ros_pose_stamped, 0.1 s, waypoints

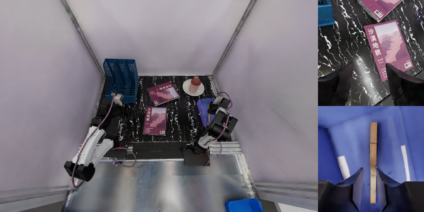R 327 -451 48, 64 -3 -77, -12 -99 -6, 24. L 215 201 196, 72 -48 -50, -34 -87 35, 61. Camera -189 -31 975, 50 2 -86, 5 -100 1
right_pose: {position: {x: 0.3268, y: -0.4512, z: 0.0479}, orientation: {x: -0.938, y: 0.066, z: -0.340, w: 0.008}}
right_gripper: {position: 0.0240}
left_pose: {position: {x: 0.2153, y: 0.2015, z: 0.1955}, orientation: {x: 0.863, y: -0.073, z: 0.439, w: 0.239}}
left_gripper: {position: 0.0613}

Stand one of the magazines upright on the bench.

right_pose: {position: {x: 0.3478, y: -0.4615, z: 0.1047}, orientation: {x: -0.921, y: 0.061, z: -0.384, w: -0.007}}
right_gripper: {position: 0.0241}
left_pose: {position: {x: 0.2155, y: 0.1916, z: 0.1854}, orientation: {x: 0.860, y: -0.129, z: 0.434, w: 0.234}}
left_gripper: {position: 0.0593}
